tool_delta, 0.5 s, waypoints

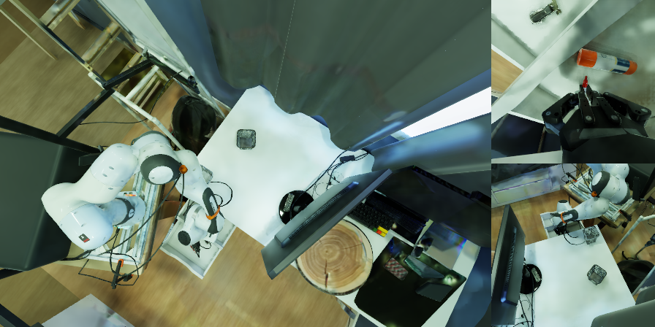R -154 1263 -132, 33 94 12, -34 0 94, 12. Camera 1143, 0 99 16, 100 0 0

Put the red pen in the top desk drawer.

R501498502502501500488
